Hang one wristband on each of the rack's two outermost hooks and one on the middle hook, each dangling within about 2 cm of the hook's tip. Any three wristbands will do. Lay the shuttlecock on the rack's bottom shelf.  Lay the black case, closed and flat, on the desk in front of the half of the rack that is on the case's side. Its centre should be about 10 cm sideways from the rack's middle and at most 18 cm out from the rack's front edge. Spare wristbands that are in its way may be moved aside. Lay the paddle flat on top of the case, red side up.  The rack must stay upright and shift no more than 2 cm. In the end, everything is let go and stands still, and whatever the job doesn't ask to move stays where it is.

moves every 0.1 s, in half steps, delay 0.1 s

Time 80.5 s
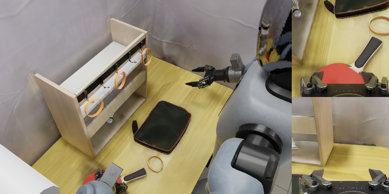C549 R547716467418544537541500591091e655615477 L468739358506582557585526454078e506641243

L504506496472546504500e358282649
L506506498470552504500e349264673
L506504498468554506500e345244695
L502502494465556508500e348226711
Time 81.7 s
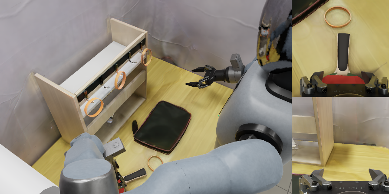C549 R546716467418544537541500591091e656615476 L475742358526596514541503409078e476606285

hold
hold
hold
hold
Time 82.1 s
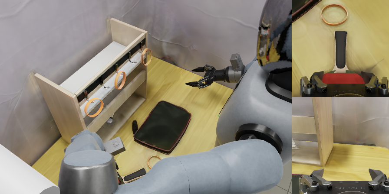C549 R547716467418544537541500591091e656615476 L475742357525596512539501408078e475604289

L504518504498498504500
L509538511494494508500
L517544509496498504500
L518540507
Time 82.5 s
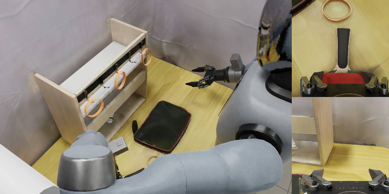C549 R547716467418544537541500591091e656615476 L475746358521597510541500409078e474605292

L508528501
L502516502
L498506502500500502460
L498502500498500500460
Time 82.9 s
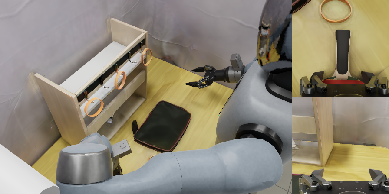C549 R547716467418544537541500591091e656615476 L477751359522597510541500409073e472608295

L500500500500500500460
L500500502500500500460e501508492
L500502500500500500463
L498502500500500500476
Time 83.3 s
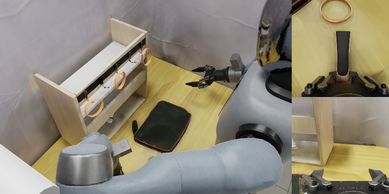C549 R547716467418544537541500591091e656615476 L477751359522597509541500409025e472608294

L498502500500500500476
L498502500500500500476
L502474504
L507444510500498500490
L514420527
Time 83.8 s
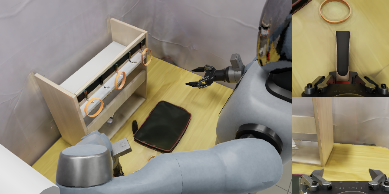C549 R547716467418544537541500591091e656615476 L478748359522597509541499409025e473607293

L522416533502498502490
L515448523e512490475
L507482510e503508482
hold
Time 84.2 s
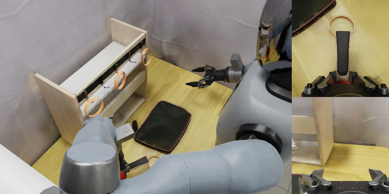C549 R547716467418544537541500591091e656615476 L480736363521597510542500409025e476602290

hold
hold
hold
hold
hold
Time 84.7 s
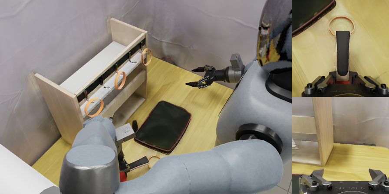C549 R547716467418544537541500591091e656615476 L480736364521597510542500409025e476603290

L519498523502498500490
L535496548502496500490
L537494544
L535494544500498500490
L539494553500494500490e486514533
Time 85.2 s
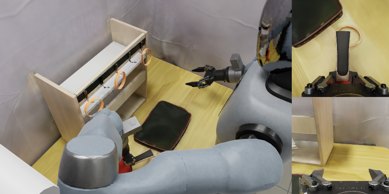C549 R547716467418544537541500591091e656615476 L485735371520597511545501411025e474603294

L546492561e486518537
L532496536
L532496538502498500490
L537496548500494500490
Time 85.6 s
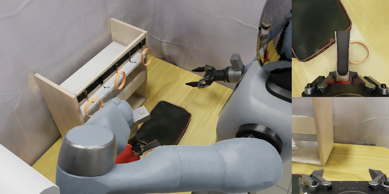C549 R547716467418544537541500591091e656615476 L492734381520597512547501412025e472605301

L548492559500496500490
L528494538
L532494536
L541492547500496498490
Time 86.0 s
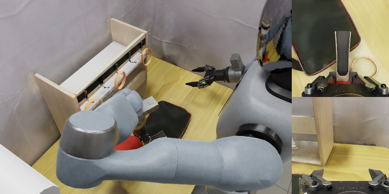C549 R547716467418544537541500591091e656615476 L499732390519597512550501413025e471605309

L548488557
L526494534
L526498538
L535502548
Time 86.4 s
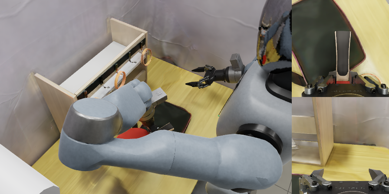C549 R547716467418544537541500591091e656615476 L507731398520597513551501414025e470606318

L548500561498502498490e509494581
L528502536e514482559
L522500539
L529502550
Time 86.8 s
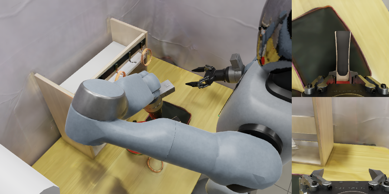C549 R547716467418544537541500591091e656615476 L515731407521597511550499414025e472605331

L544502563
L526502540e519488551
L526502540e523484554
L529502550502502502490
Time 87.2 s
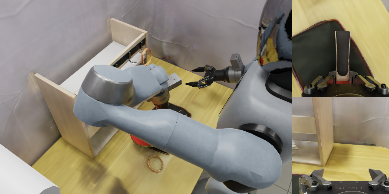C549 R547716467418544537541500591091e656615476 L522732416521597511550499414025e474606342

L538502561
L524504538
L514518527
L513532521e514516537
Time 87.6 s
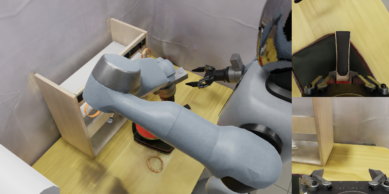C549 R547716467418544537541500591091e656615476 L528733425520597512549500413025e477607351

L519534519e514516539
L511526517
L505522510
L502520504
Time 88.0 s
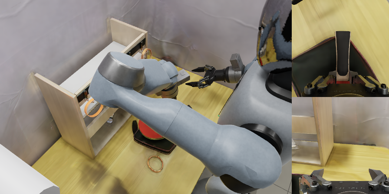C549 R547716467418544537541500591091e656615476 L531739428520597512549500413025e479610357

L500518502
L500514504
L500512504
L500512504
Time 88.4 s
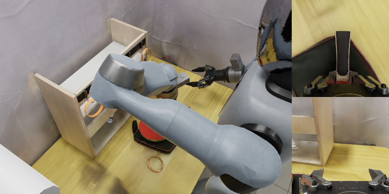C549 R547716467418544537541500591091e656615476 L531742428521597512550500413025e479612358

L502514504
L500512504
L500506502
hold
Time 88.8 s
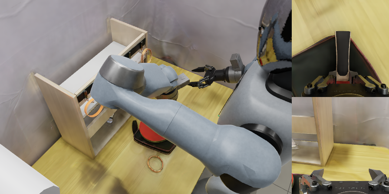C549 R547716467418544537541500591091e656615476 L531744428521597512550500413025e479614359

hold
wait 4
L500500502500500500514
L500498502500500500510
L500498500500500500527
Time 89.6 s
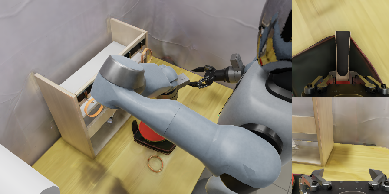C549 R547716467418544537541500591091e656615476 L531744429520597512550500413029e479614359

L500498500500500500521
L498462498500500500515
L494428498500500500506
L490402497
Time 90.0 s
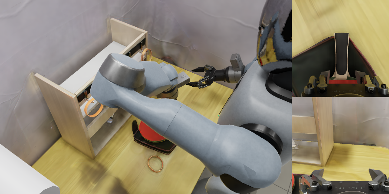C549 R547716467418544537541500591091e656615476 L531740428521597512549500413053e479611357

L489396491
L479398481504494498500
L472408470508488497500
L467450450513478491500
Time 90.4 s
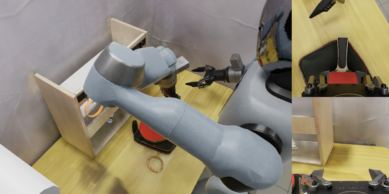C549 R547716467418544537541500591091e656615476 L527719426521597515552502415054e479598346

L466486440517472489500
L485506453507482490500e496482438
L491506455509484491500e504478442
L467502452516476493500
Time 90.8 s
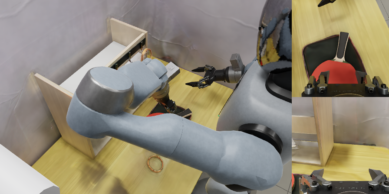C549 R547716467418544537541500591091e656615476 L521715418524593527565506424054e475597325

L464508434515468487500
L474506436517470485500
L474504440519468485500
L476506442517468487500e518538373
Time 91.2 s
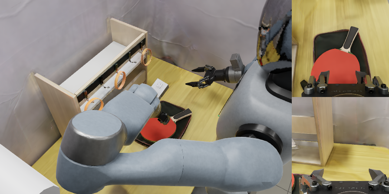C549 R547716467418544537541500591091e656615476 L512716407523586545581509442054e474601301

L477504444517470487500e528542376
L473502448519470487500
L473502450519468487500
L477502454517470487500
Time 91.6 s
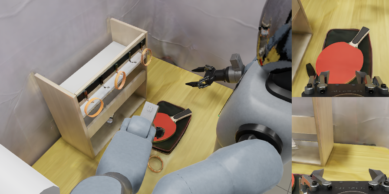C549 R547716467418544537541500591091e656615476 L505716397518577561593508463054e480611275

L490500473511482491500
L489498479510486493500
L485498479512484495500e550552433
L487502477510482493500e554554435
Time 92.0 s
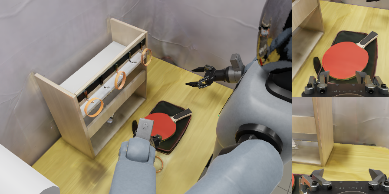C549 R547716467418544537541500591091e656615476 L501716391512570570597505478054e489621258

L495502482506486492500
L497502484504490494500
L497500486504492496500
L495498490506492496500
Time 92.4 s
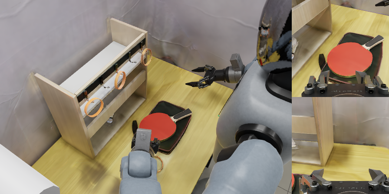C549 R547716467418544537541500591091e656615476 L499717387508566574599502487054e498629248

L497500492506492496500
L497500490504492496500
L497502490504492496500
L498500494
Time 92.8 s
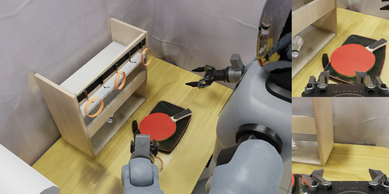C549 R547716467418544537541500591091e656615476 L498716385505563577600500493054e504634244

L502502496
hold
hold
hold
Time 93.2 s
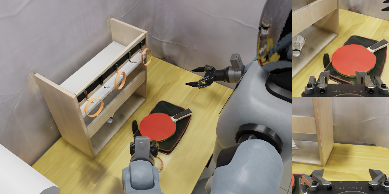C549 R547716467418544537541500591091e656615476 L497716385504562578600500494054e506635242

hold
hold
hold
hold
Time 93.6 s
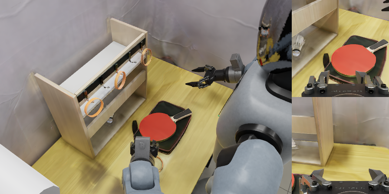C549 R547716467418544537541500591091e656615476 L498716385505562578600500494054e506635242

hold
hold
hold
hold
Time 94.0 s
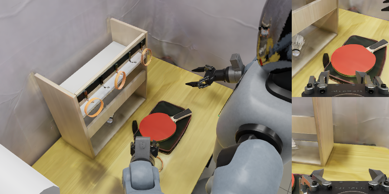C549 R547716467418544537541500591091e656615476 L498717384505562578600500494054e506635242

hold
hold
hold
hold
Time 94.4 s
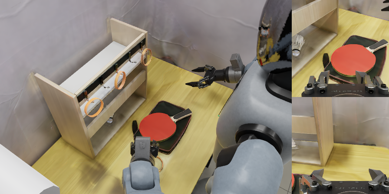C549 R547716467418544537541500591091e656615476 L498717384505562578600500494054e506635242

done
